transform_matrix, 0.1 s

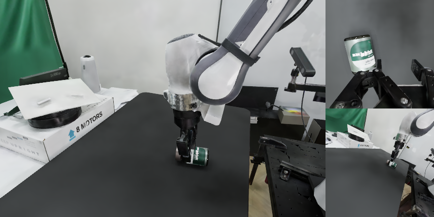R 426 2 106, -14 -2 -99, 4 100 -3, 55. Camera 351 478 508, 29 -84 -46, -94 -33 0
matrix: -0.990 0.043 -0.136 0.426 0.046 0.999 -0.021 0.002 0.135 -0.027 -0.991 0.106; gripper: 0.055

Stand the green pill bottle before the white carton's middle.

matrix: -0.955 0.012 -0.295 0.436 0.020 0.999 -0.025 -0.010 0.294 -0.030 -0.955 0.105; gripper: 0.084
